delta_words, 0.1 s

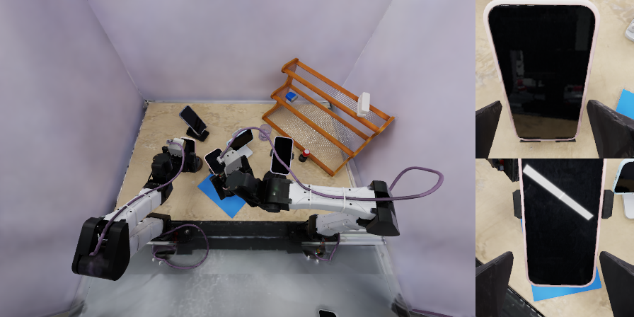R -37 637 274, -53 49 69, 80 1 61, 89. L -226 751 421, 24 38 89, 97 -4 -25, 88. Camera 855, 0 88 48, 100 -1 0

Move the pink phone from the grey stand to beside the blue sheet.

R down 7 away 3 cw 1 tipright 1 open 1 L tipaway 0 open 1
